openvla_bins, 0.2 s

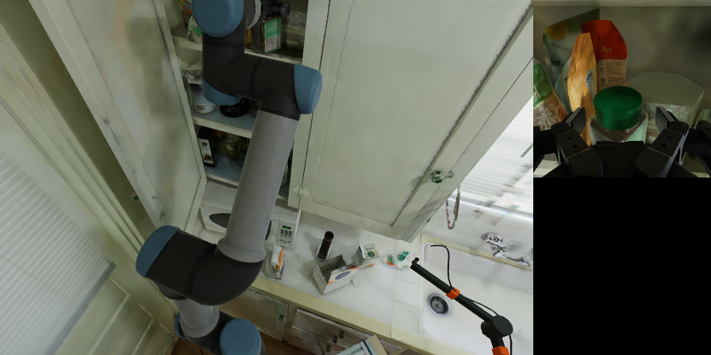R -7 -406 683, 25 -51 83, 96 20 -17, 78. Camera 1322, 1 -65 -76

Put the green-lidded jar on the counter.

130 123 136 128 128 128 222
